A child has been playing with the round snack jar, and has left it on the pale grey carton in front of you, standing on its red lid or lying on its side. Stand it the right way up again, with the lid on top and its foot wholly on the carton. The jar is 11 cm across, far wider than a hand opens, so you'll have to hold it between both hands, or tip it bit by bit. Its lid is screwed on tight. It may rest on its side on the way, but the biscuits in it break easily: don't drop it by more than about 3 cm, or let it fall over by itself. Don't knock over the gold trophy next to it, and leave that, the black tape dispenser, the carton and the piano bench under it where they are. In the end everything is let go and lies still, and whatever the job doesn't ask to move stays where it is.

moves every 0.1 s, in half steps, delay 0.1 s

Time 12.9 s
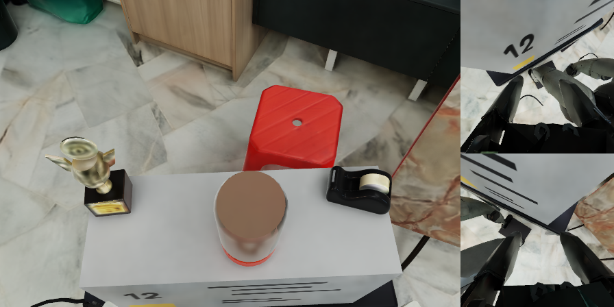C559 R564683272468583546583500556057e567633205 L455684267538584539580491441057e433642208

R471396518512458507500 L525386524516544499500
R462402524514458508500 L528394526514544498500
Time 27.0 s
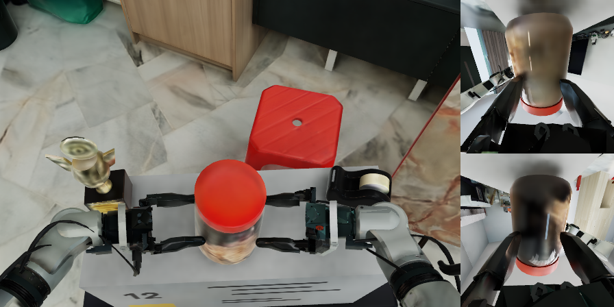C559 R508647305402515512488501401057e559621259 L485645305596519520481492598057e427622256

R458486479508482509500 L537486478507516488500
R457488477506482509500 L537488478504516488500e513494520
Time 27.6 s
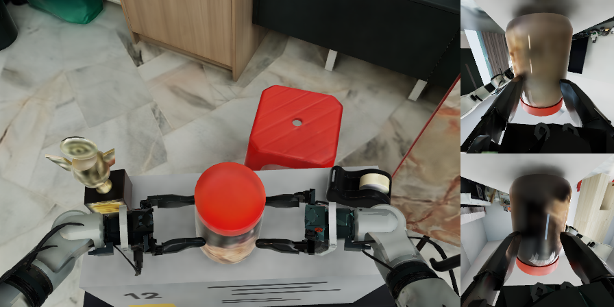C559 R508649305402514512488502401057e558621260 L485647305596519520481491598057e428621257

R457488480506482509500 L537488478501516488500
R457490480504482508500 L537488478501516488500e514494518
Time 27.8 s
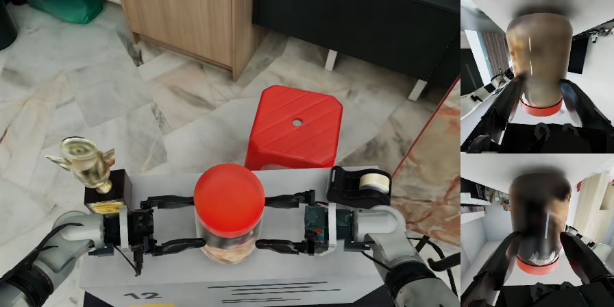C559 R508649305402514512488502401057e557622260 L485648305596519520481491598057e428621257

R458490479504482508500 L537488478501516488500e516490522
R458486479504482508500 L538484476501516488500
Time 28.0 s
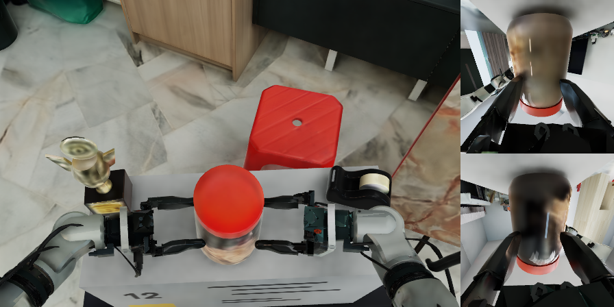C559 R508650305402514512488502401057e557622260 L485648305596520520482491598057e428620258

R457486480504482508500 L535484477501516488500
R457484480504482508500 L537480478503516490500
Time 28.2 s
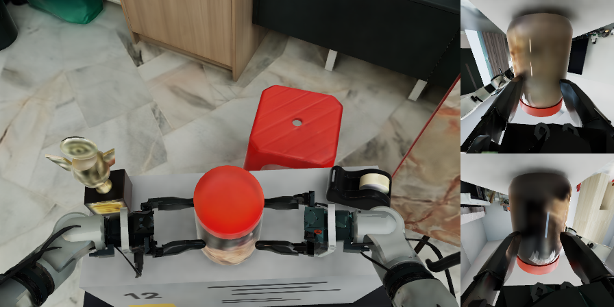C559 R508650304402514512488502401057e557622260 L485649304596519520481492598057e428619259

R457484480506482509500 L537478478503516490500
R457482480506482509500 L537478478503516490500
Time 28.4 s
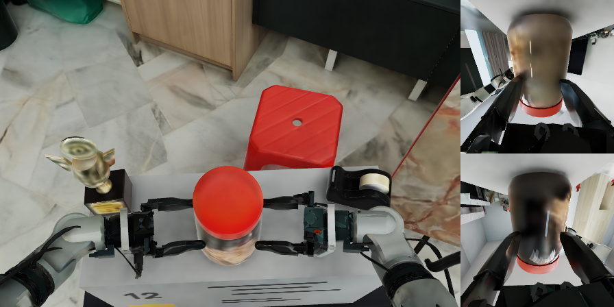C559 R508650304402514511489501401057e557622260 L485649304596520520481492598057e428619259

R459482481506482509500 L538478479504516488500
R459482481504482508500 L538476479504518488500
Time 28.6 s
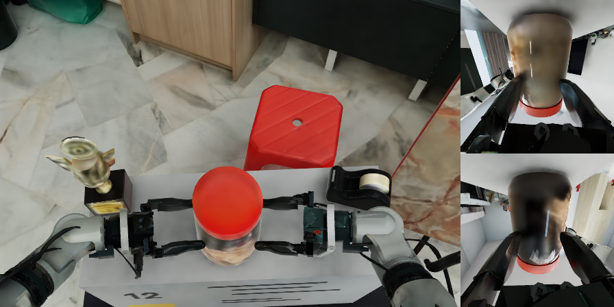C559 R508650304402514511489502401057e557623260 L484649304596520520481492598057e428619259

R459482481504482508500 L537476481504518488500
R459482481504482508500 L537478481504516488500
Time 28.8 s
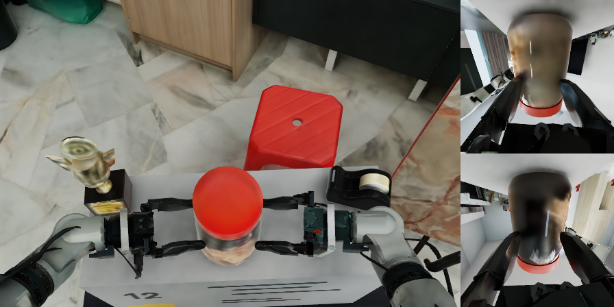C559 R508650304402514511489502401057e556623261 L484649304596520520482492598057e428619259

R459482481504484508500 L537476481504516488500
R459482481507484508500 L537476481504516488500
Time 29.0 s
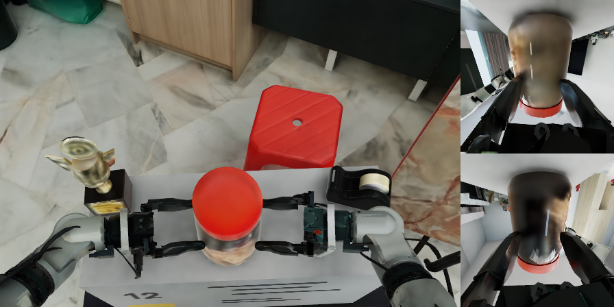C559 R508650304402514511489501401057e557623260 L485649304596520520482492598057e428619259

R456484482508482503500 L539478482506516492500
R456486482511482498500 L540480480507516498500
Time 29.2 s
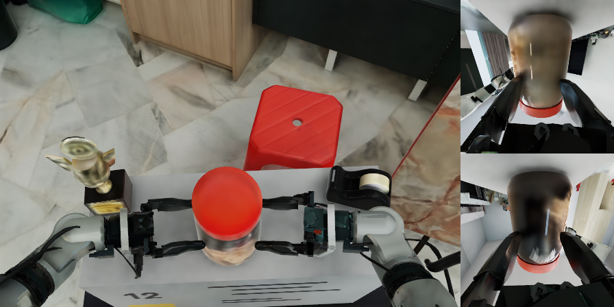C559 R508650304402514512488502401057e557622260 L484649304596520520481492598057e428619259

R457490480511482496500 L538482479507516500500
R457492477508482496500 L540482477506518499500
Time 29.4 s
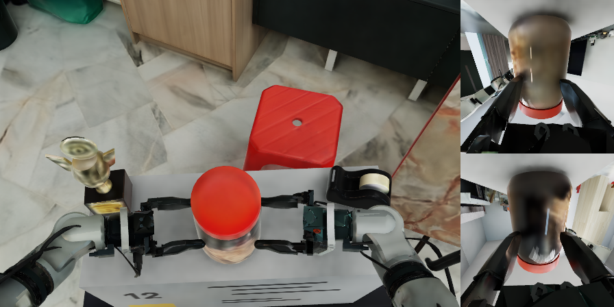C559 R508650305402517512488504401057e557621261 L484650305595523521481490598057e428618259

R468494483505486496500 L532486481504514498500e511482516
R478494489504490498500 L522486487504508495500e509480514
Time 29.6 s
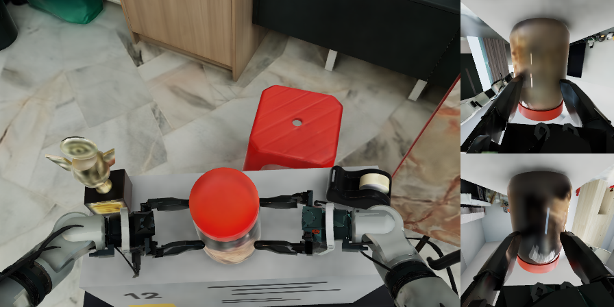C559 R508650305403519512488505401057e558621260 L484650305594527520482489598057e428617259

R483496492504494498500 L514490488502504494500
R492498497504500498500 L502494494499498494500
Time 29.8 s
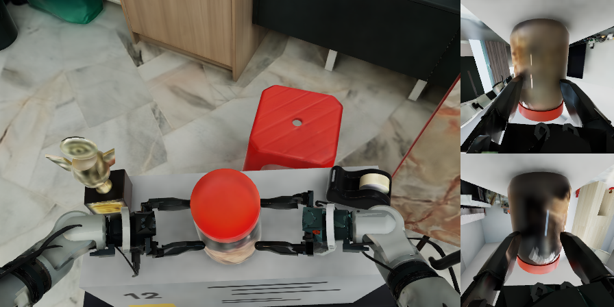C559 R508650304403519512489505401057e559620260 L484650304594526521481488598057e428615260

R502500501502504497500e506480502 L494498498498494499500
R503500502502504497500e504480505 L493498502498494499500
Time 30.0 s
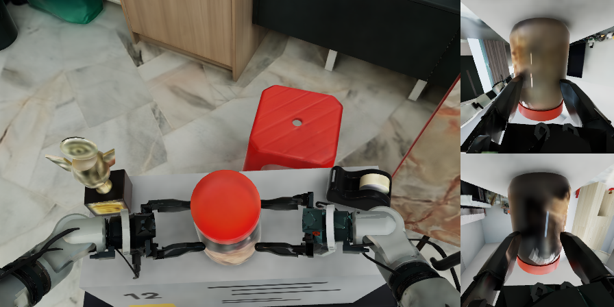C559 R508651304403521513488506401057e559619260 L484650303594526521481489598057e428615260

R514498498498506499500 L484496498498492499500
R522496491497506500500 L478492493496492499500
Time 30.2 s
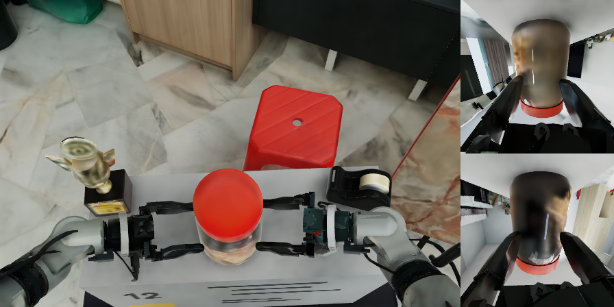C559 R509651304403521515486506401057e560617260 L483650303594526523479489597057e427614259

R526492489496506499500 L472492487494490498500e487474488
R514494491 L484494491494494498500e494478495
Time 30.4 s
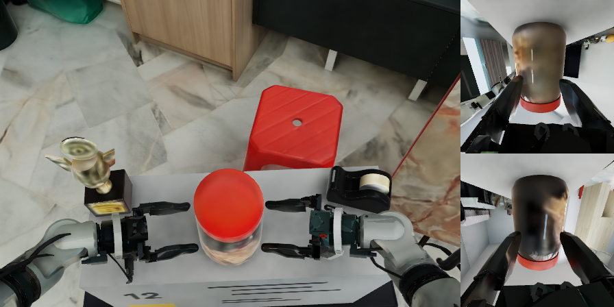C559 R512650303404521517483505401057e562616259 L480650302593527525477490597057e426612258

R509492484496504499500 L489490484495494496500
R507486480496506502500 L490488480495492496500
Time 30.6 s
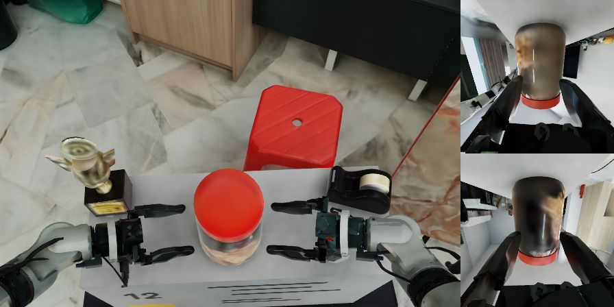C559 R513649302404521518482503402057e564615257 L479650301593527526475492597057e425610256

R508486473496504499500 L491480476495492496500
R503486470496502499500 L496480472495494496500
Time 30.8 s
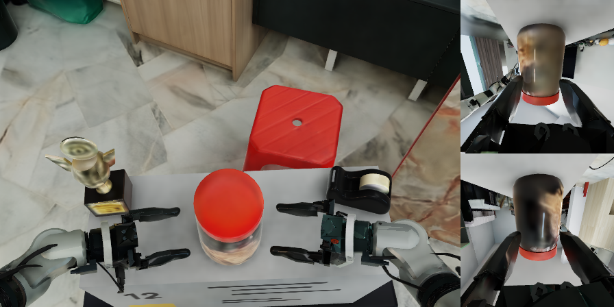C559 R515648301405521522478502402057e567612255 L478648299592527529472493596057e423609254

R501490476 L498488479495496496500
R501472463493504500500 L501468466492494497500
